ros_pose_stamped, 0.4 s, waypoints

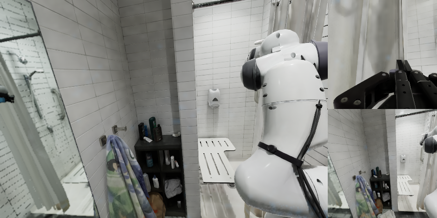R 599 -613 659, 55 -57 -62, 72 69 0, 1. Camera -165 320 757, 95 -19 -26, -23 -97 -11
pose: {position: {x: 0.5990, y: -0.6131, z: 0.6593}, orientation: {x: 0.352, y: 0.827, z: -0.170, w: 0.403}}
gripper: {position: 0.0010}

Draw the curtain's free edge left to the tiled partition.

pose: {position: {x: 0.6134, y: -0.5561, z: 0.6603}, orientation: {x: 0.345, y: 0.830, z: -0.167, w: 0.405}}
gripper: {position: 0.0000}
